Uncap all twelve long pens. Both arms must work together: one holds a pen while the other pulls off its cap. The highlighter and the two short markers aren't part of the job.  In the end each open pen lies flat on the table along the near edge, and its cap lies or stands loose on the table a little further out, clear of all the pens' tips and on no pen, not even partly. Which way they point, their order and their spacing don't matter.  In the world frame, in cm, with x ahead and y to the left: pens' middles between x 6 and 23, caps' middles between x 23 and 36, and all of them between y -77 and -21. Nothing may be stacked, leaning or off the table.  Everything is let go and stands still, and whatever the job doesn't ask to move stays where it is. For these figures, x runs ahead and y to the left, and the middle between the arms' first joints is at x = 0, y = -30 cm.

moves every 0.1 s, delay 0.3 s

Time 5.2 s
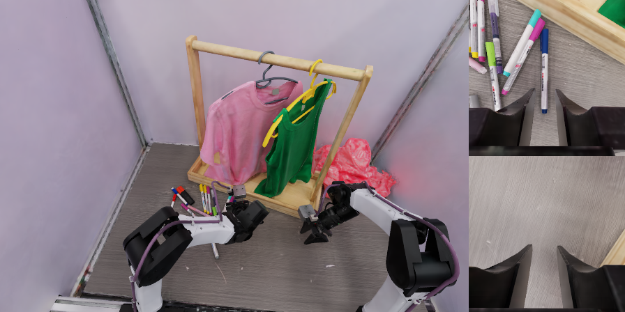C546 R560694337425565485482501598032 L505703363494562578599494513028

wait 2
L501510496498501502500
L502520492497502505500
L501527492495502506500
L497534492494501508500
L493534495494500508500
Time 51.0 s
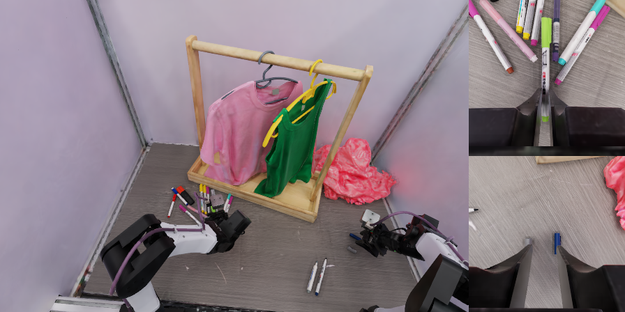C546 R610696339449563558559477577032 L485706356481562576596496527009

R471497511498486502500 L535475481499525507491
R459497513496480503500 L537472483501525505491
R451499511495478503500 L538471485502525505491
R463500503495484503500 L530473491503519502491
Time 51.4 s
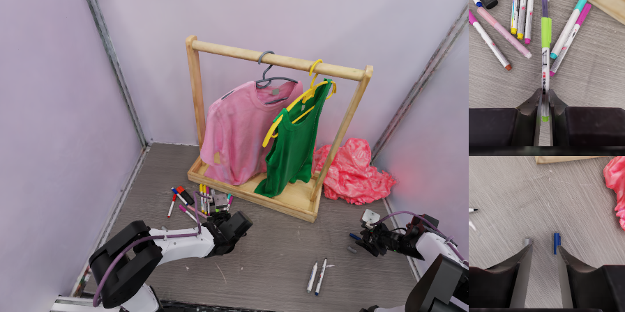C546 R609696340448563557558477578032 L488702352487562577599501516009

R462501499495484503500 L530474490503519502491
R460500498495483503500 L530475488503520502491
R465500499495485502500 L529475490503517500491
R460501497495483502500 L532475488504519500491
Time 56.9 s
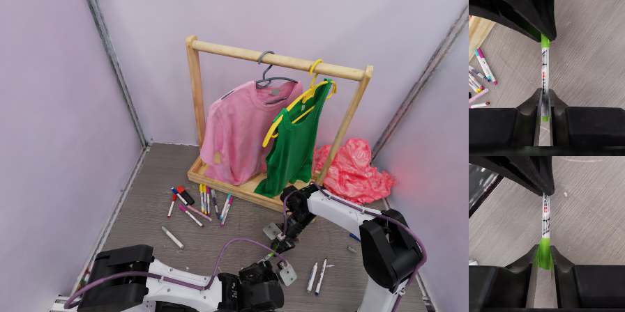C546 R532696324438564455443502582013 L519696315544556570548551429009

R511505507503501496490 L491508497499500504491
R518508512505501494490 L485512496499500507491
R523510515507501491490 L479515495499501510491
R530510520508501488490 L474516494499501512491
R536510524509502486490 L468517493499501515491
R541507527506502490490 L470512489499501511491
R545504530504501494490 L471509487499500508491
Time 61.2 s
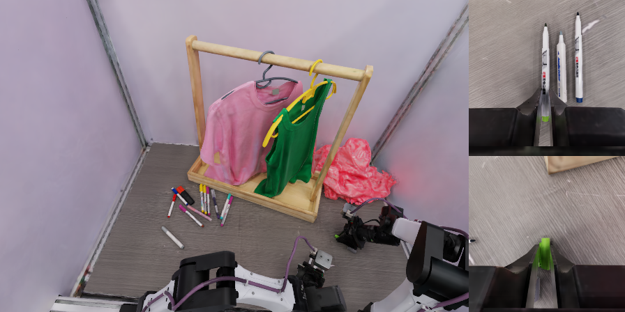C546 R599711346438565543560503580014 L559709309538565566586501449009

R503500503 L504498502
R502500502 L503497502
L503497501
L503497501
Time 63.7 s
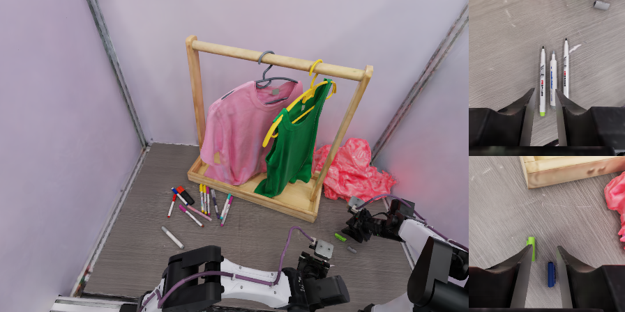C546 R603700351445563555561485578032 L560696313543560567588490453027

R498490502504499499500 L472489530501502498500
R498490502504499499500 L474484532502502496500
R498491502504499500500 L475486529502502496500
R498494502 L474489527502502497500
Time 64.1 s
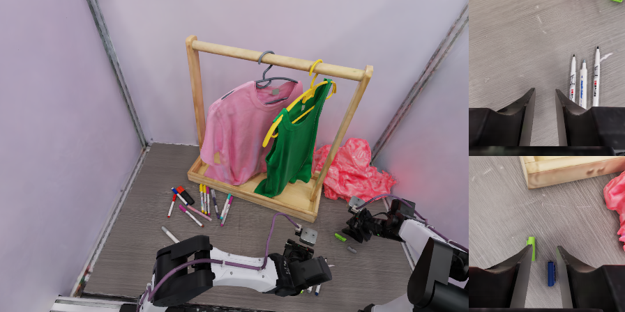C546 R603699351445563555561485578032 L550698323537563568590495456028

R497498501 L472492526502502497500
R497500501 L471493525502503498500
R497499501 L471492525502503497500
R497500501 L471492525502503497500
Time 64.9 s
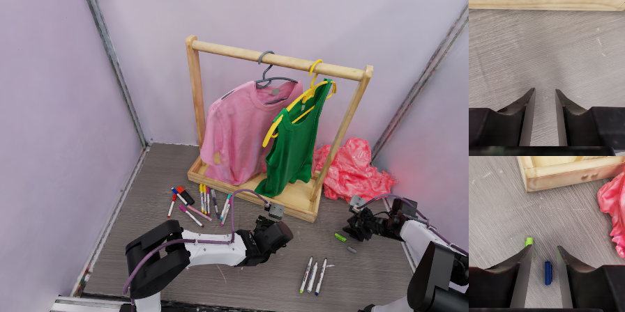C546 R603697351445561557560482578032 L529699343531563571592497462028

L468496519503502497500
R500502499 L468496519504502497500
R500502499 L469496517504502497500
R500502499 L468498516504502497500
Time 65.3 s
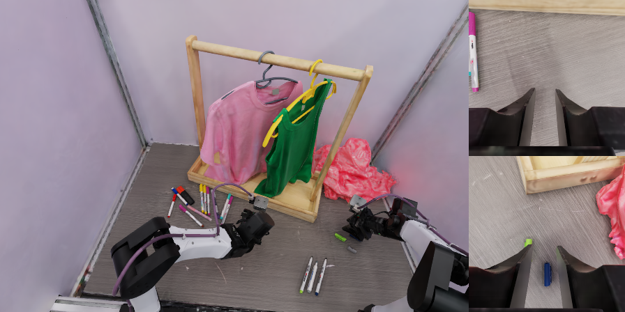C546 R603696352445560557560481578032 L517700350528564572594498466028

R500502499 L469499515504502497500
R499502499 L472498513504502497500
R500502499 L481496509504503497500
R499502499 L488495509505504496500
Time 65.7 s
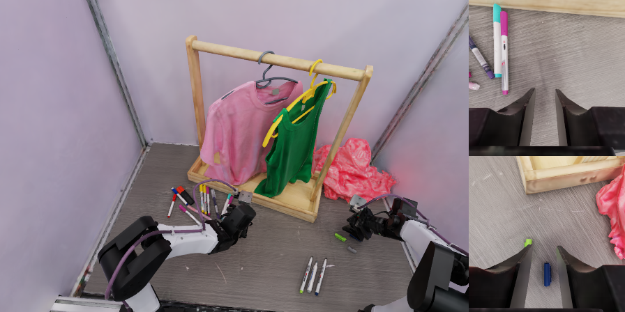C546 R603696352445560557560481578032 L505703356524564573595499470028

R500502499 L493494509505505496500
R500502499 L493496510505504496500
R500502499 L494495509505504496500
L496496507505504497500
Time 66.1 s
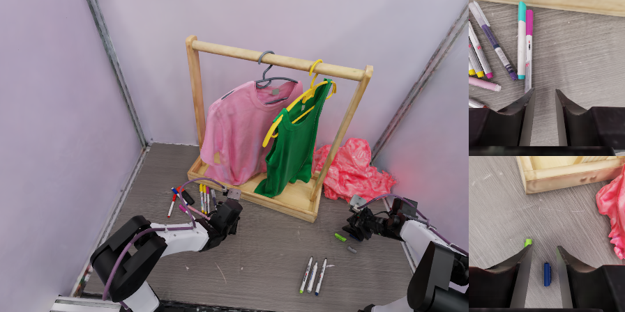C546 R603696352445560557560481578032 L496705360521565573596500472028

L498498505505504497500
L498498504504504497500
L497499504504504498500
L496501504503503498500
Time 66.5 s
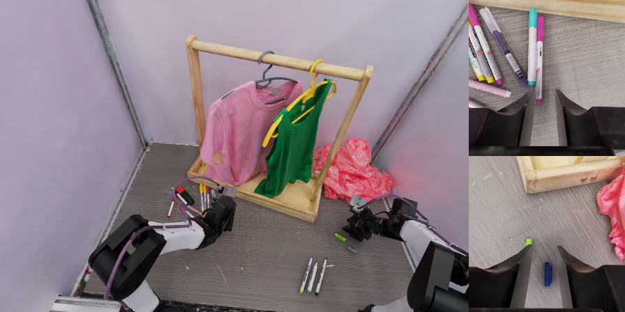C546 R602696352445560557560481578032 L493705364522563575596499473028

L498501502503504499500
L501501500502504499500
L502502498502504499500
L502502497502504499500
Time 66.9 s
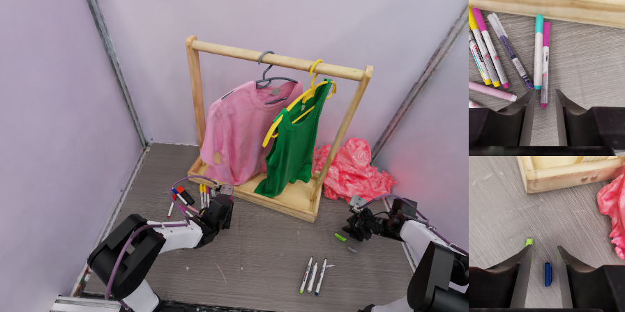C546 R602697351445560557560481578032 L491704366522561576596499474028

L502502497502504499500
L502502497502504499500
L502502498501503499500
L502499500
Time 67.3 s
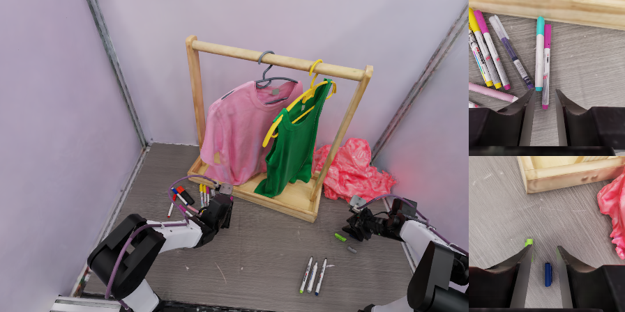C546 R602697351445560557560481578032 L491704366522561576596499473028

L502497501
hold
hold
hold
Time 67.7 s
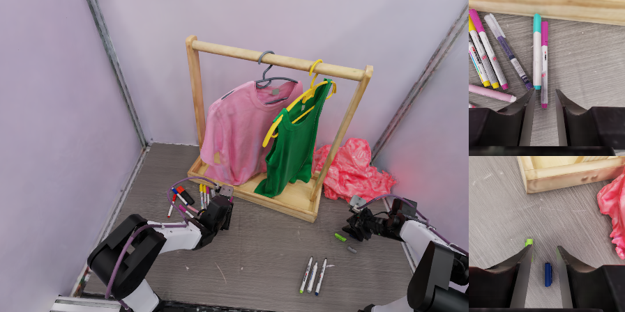C546 R602697351445560557560481578032 L491705366525560576595498470028

L497508499498499502500
L495516498496499503500
L494522497495499504500
L494525496494499505500
L496521495495500504500
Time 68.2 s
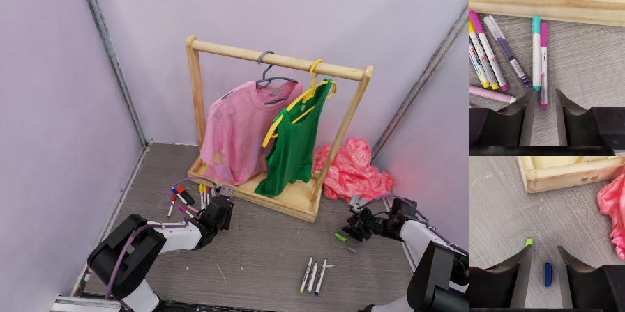C546 R602697351445560557560481578032 L492705366525560576595498470028

L498515496496500503500
L499509497
L499506498
L499505498
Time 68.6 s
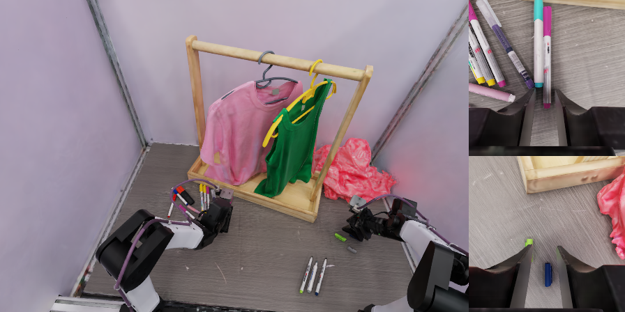C546 R602697351445560557560481578032 L490711365522565573596500471028

L499505498
L499505498
L499505498
L499505498498500501472
L499505498498500501472
L498505497498500502482
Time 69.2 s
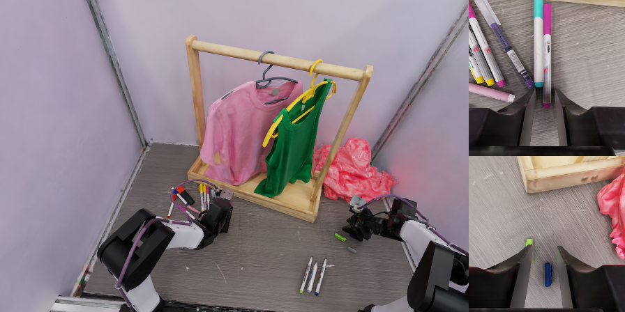C546 R602697351445560557560481578032 L490712365522565573596500470028

L497505497498499502491
L497505497498499502491
L497505497498500502491
R487498500499494500500 L497490496502500499491
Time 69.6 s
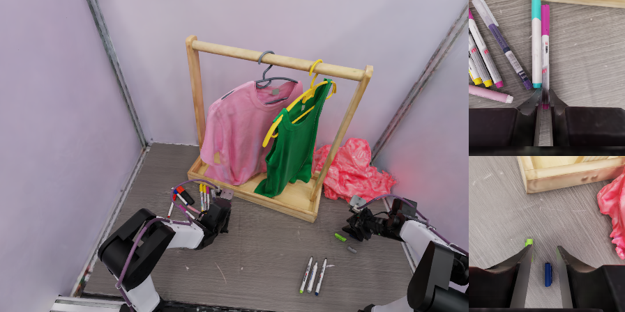C546 R602697351445560557560481578032 L491712365523565573595500470009

R475497501498488500500 L496474495506500496491
R473496501497487501500 L496470495507500496491
R466494501497484501500 L495457493510500493491
R464492501498482501500 L498444496515500489491
R469492500498484501500 L499449497514500489491
R464493498498482501500 L510456490512504496491
R462493496497481502500 L522465483508509503491
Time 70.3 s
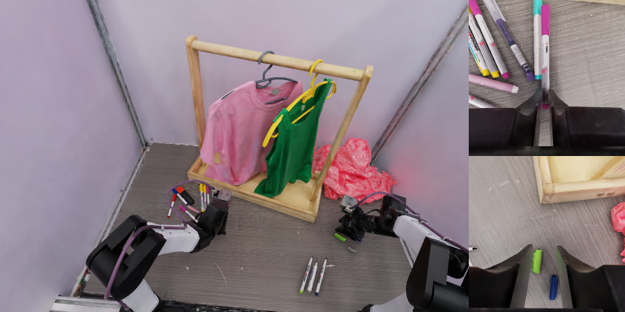C546 R595698351438562548550485585032 L488708362524563574595499470009

R467492496498484502500 L522476482506509506491
R464492494497483502500 L526476480507511507491
R463492491497482502500 L527470483509510507491
R467492493498484502500 L526467489510509504491
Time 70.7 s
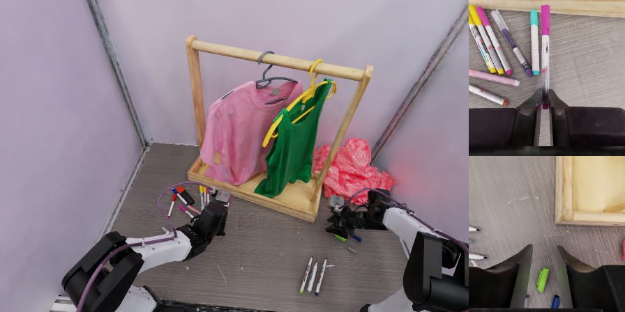C546 R584698351431563534534487593032 L490700356529559575594500465009

R464493490497482502500 L530466485511511504491
R464493488497482502500 L528468483512510505491
R469492490497484502500 L524470487511508503491
R465492486497482502500 L527471482511510503491
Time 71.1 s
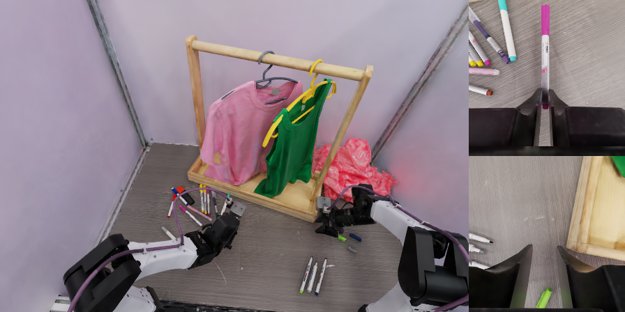C546 R574698350426564521518489598032 L497701347531563571587511452009

R465492484496482502500 L526472481512510504491
R470492486497484502500 L522473485511508502491
R467492483496483502500 L526474479511510503491
R467493480496482501500 L525477478511509504491
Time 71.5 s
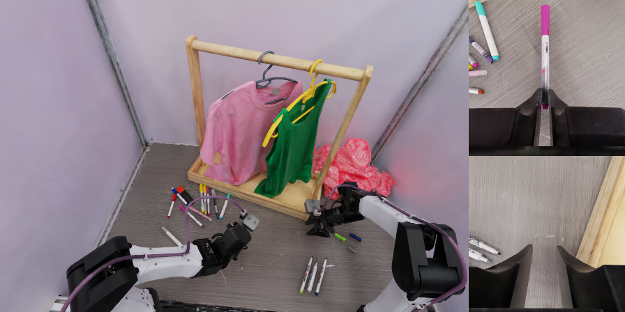C546 R565698347424565507502492600032 L502700339534564569578521441009

R471492483496485501500 L521478483511507502491
R470492480496483501500 L522480478511509503491
R474493480496485500500 L518482480511507502491
R476493480496485500500 L518482480511507502491
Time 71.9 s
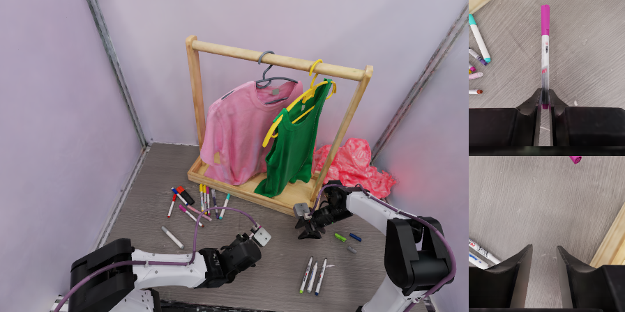C546 R555698343424565492484495599032 L508699329537564568567532433009

R482493484497489500500 L517481487509505499491
R486493485497490499500 L515480491508503498491
R490493488497492499500 L513479494508502497491
R489493488497491499500 L514479492508502497491
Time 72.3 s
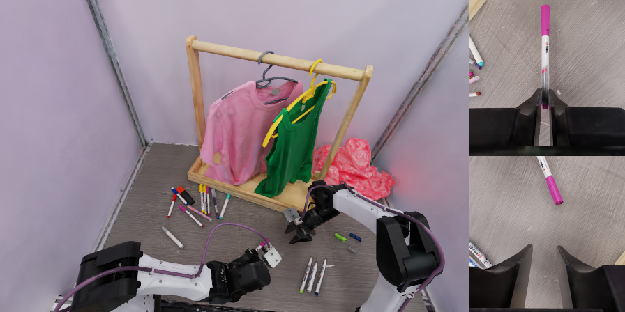C546 R547698338427564478469497595032 L511701320539563567555542428009

R489494488497492499500 L515480491507503496491
R492495489497493499500 L514480494506502495491
R493495490498494499500 L514480495506501495491
R494494491498494499500 L514480495506501495491
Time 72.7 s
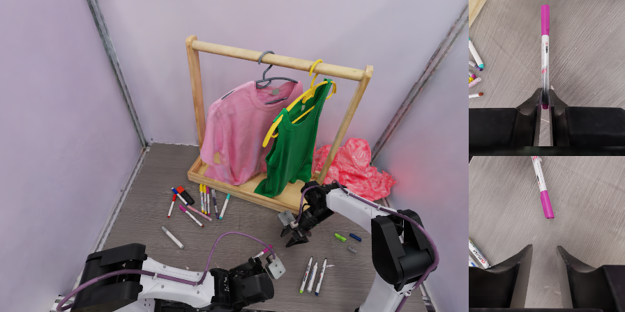C546 R543698335429564472462498592032 L512701316540562567550547427009

R493494491498494498500 L514481494506501495491
R494494492498495498500 L514481496505501494491
R496494493498496498500 L513480499504500494491
R499495495498497498500 L512480502504499493491
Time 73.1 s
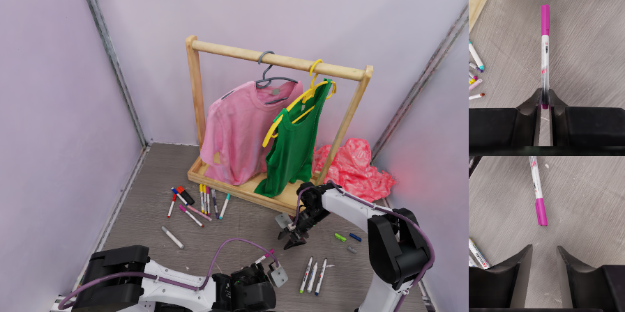C546 R541698333430564468457499590032 L513701313541562567546550426009

R501495497 L512480502504499493491
R501495497 L512480502503499492491
R501495497 L512481502503499492491
R501496497 L511482502503499493491
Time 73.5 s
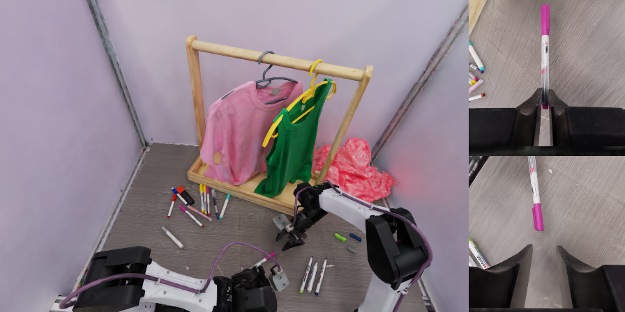C546 R540698332431564465455500589032 L513701312541562567544551426009

R501497497 L509484502502499493491
R501499497 L507488501501499494491
L505491501500499495491
L503495500
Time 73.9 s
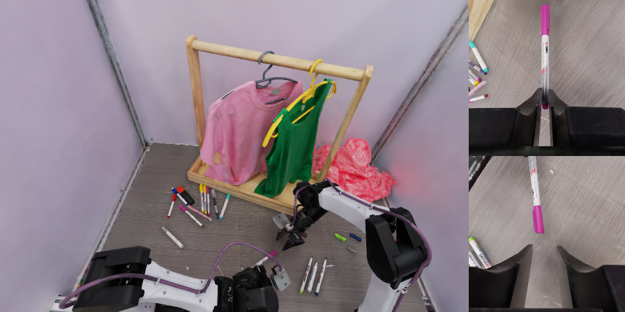C546 R540697332432564464454501589032 L514699313542559569545552428009

L502499500
hold
hold
hold
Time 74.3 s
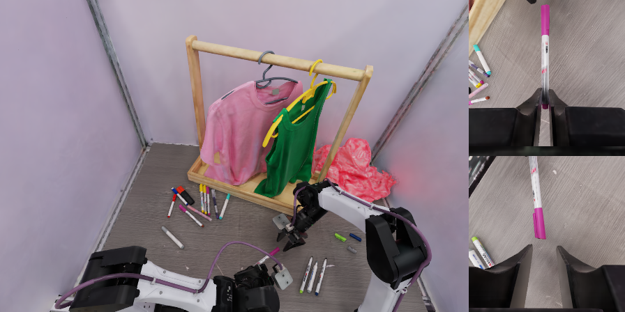C546 R540696331433564463453502588032 L516696313544557570548551428009

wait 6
R492499496501497501500
R485499491502494501500
R480499486501492501500
R479499483501491501500
R485499487500493501500
R490499491500496500500
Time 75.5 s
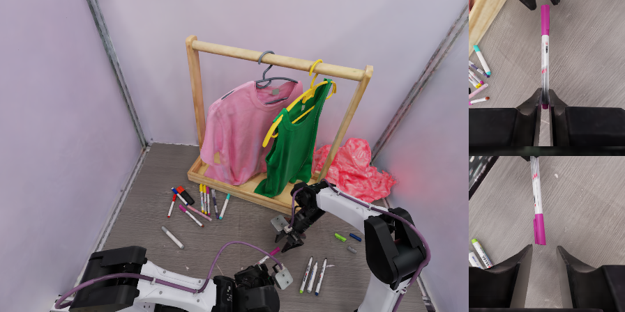C546 R538697329434564461450502587032 L516696313544557570548551428009

R495498496500498500468
R498499499500500500468
R499498500500500500479
R499498501500501501488
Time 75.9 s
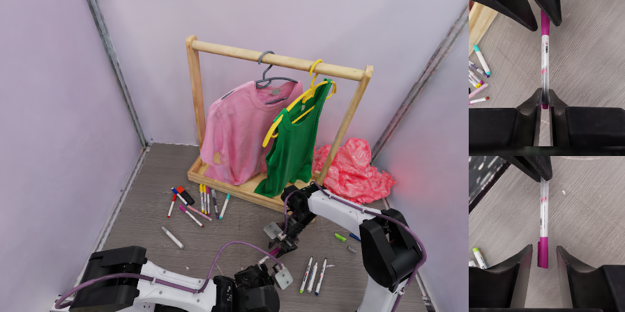C546 R533697325438564456443501582026 L516696313544557570548551428009

R499498501500501501488
R499498501500501501488
R505501505502501499490 L495504498500501503491
R510503509504501496490 L491508497500501505491
R517506514505501494490 L485511496500501508491
R522508518507501491490 L479515495499501510491
R529508522508501489490 L473516494499502513491
R535508526510502487490 L467517493499502516491
R538505528507502492490 L468513490500502512491
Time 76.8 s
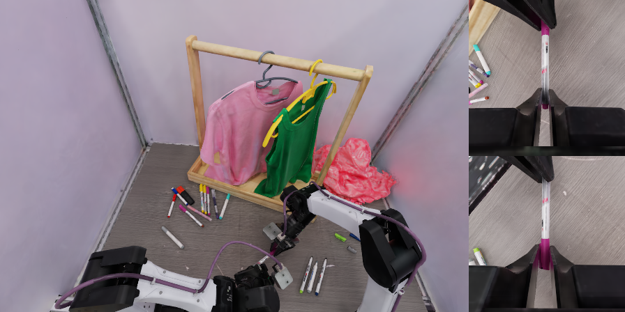C546 R533697325438565455442501582013 L516696313544556570549550429009

R533501521500500499490 L474507488500501506491
R532501510496506502490 L493499491498498498491
R536505500493513502490 L510493495495494494491
R538505494494520503490 L520496498493491493491
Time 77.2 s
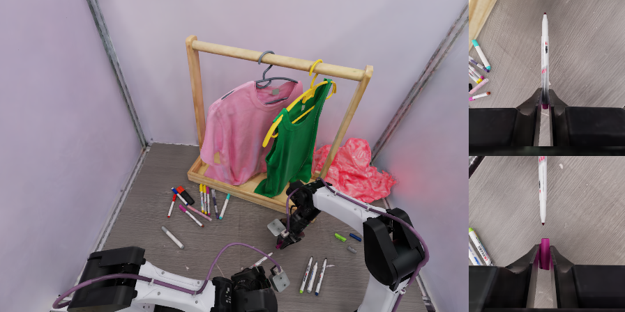C546 R540697332442572463445499583013 L512698311541560569544553427009

R536501494496524504490 L530496498491490492491
R532495500501526505490 L532500498490489492491
R530492504503527506490 L529504499490489492491
R530496504503528506490 L528505499490488492491
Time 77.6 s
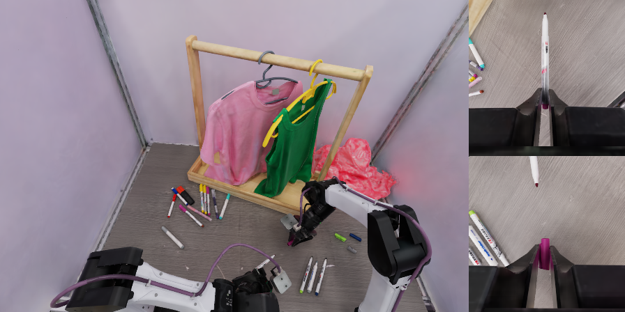C546 R552700334438571466456503590013 L516696308543560567550546427009

R531499504502529506490 L528505499490488491491
R531501504502529505490 L529505499491488491491
R531500505502528505490 L529505499491487491491
R530501505503528505490 L528506499491487490491
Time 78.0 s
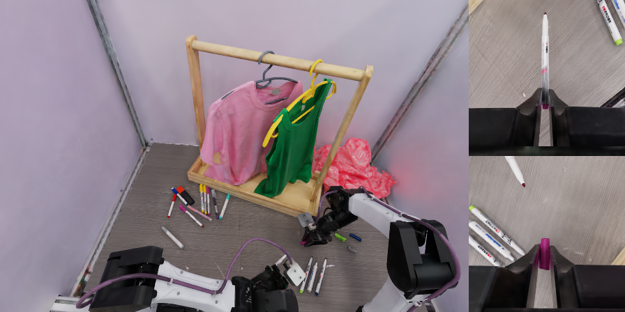C546 R563700334429570486481500598013 L527696307543562565561533428009

R531502505503528505490 L528507500492487490491
R531503504504528505490 L527508500492487490491
R531503505504528505490 L528508501492487490491
R531504505505528504490 L529508501493487489491
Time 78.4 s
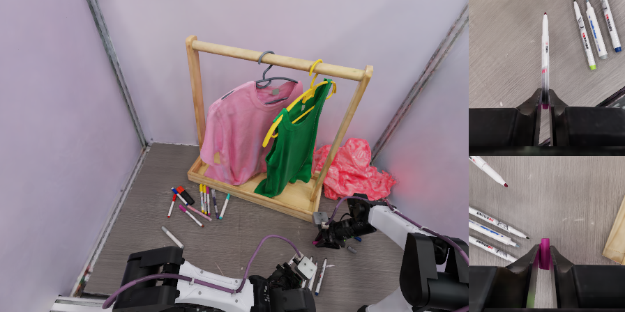C546 R574701335428568508509498600013 L538697306543563564572519433009

R531506505505528504490 L528509501493487489491
R530510506505528504490 L525514501494487489491
R527512507506526503490 L522516502495488490491
R518509507505520503490 L515513503497491492491
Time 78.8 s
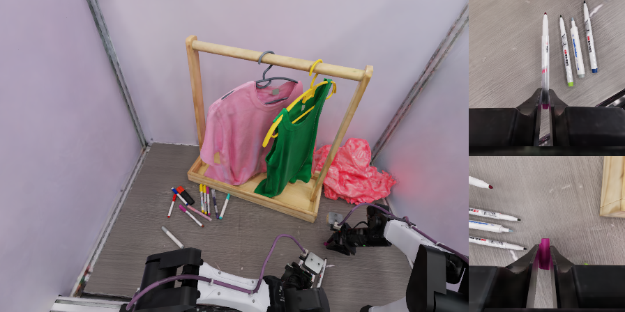C546 R584703335432567529536497593013 L547699305543563564580505440009

R509510505502512503490 L508512503499493496491
R503509503500507504490 L504510504500496499491
R500512499497504504490 L501511504501497501491
R499514495496503505490 L500510505502498501491
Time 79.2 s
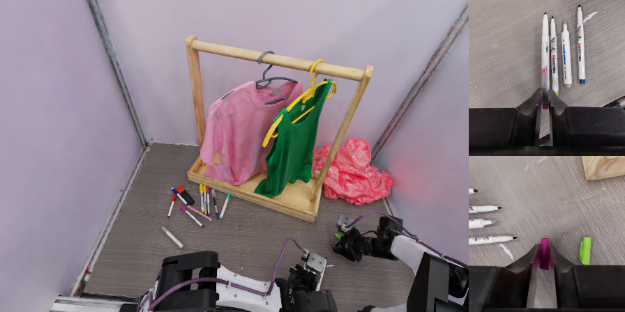C546 R591708335440566545557496582013 L553704305542564564585496448009

R499511496496502505490 L498509505502498502491
R500508498498502504490 L497508505502498502491
R500505499499502503490 L495509505502498503491
R500503501499502503490 L493511505502498504491
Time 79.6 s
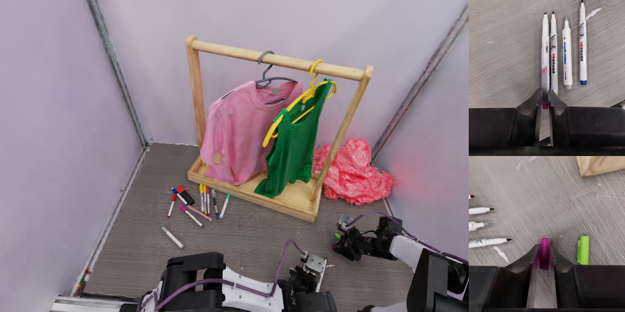C546 R592710336440566546559498581013 L554707304541565564586495450009

R501503502500502503490 L492512505502498504491
R501503502500502503490 L492511505502498504491
R501502503 L493509505502499504491
R501500503 L493508505502499504491
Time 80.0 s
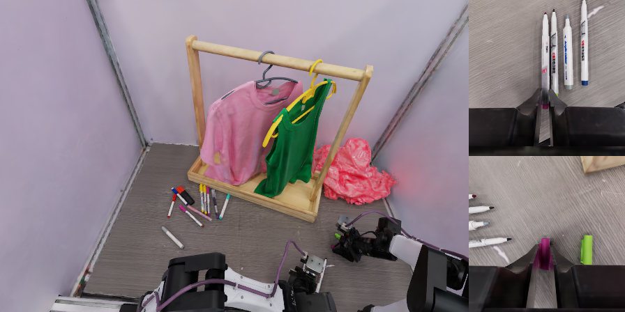C546 R592711335439566545560500580013 L553709304541565564586496450009

R501499503 L493507505502499503491
R501499502 L493507505502499503491
R501500502 L493507505502499503491
R501500502 L493507505502499503491
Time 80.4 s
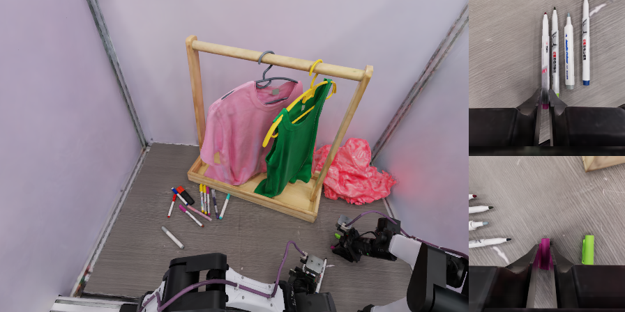C546 R592712335439566544560501580013 L553709304540565564586496450009

L493507504502499503491
L494505503502499503491
L495503502502499502491
L496501502
L497500501
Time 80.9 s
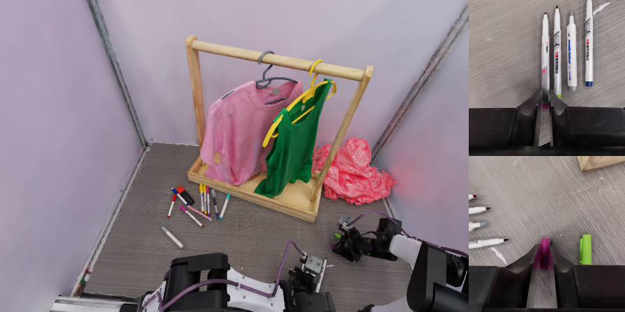C546 R592712336439565546561501579013 L553711305539566564587497450009

L498500500
hold
hold
hold
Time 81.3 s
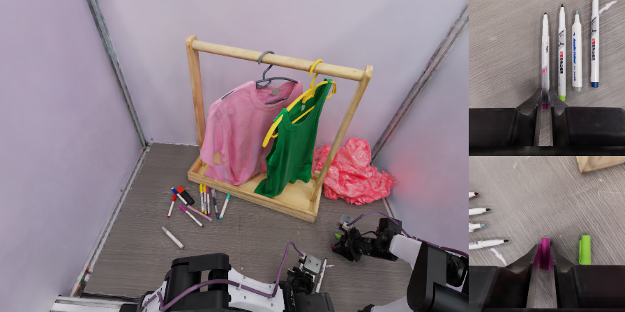C546 R592711336439564546561501579013 L552711306538565566587499451009

hold
R499500499499499500514 L500499499500500500514
R499500499499499500511 L500499500500500500508
R499500499499500500510 L500499500500500500507
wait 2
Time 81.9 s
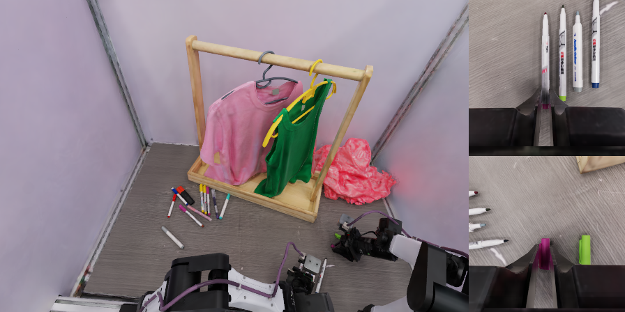C546 R592711336439564546561501579018 L552711306537565566587499451014

hold
hold
R502491503504500497500 L502488500500500497500
R504481507508500495500 L505476500500500494500
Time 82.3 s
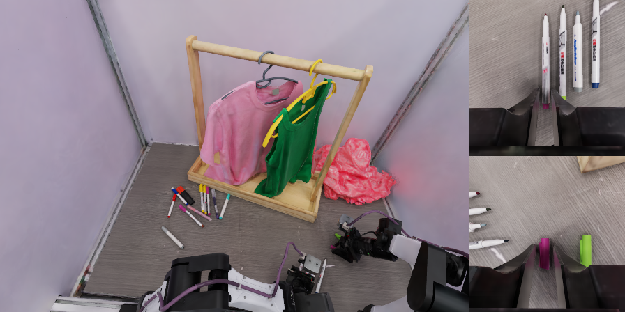C546 R592712336439564546561502579024 L552711306537565566587499451017

R506467511514500492500 L508458500500500490500
R508455514519500490500 L510440500500500485500
R507460512518500491508 L502443513500500487511
R505470508513500493508 L492455525500499491511
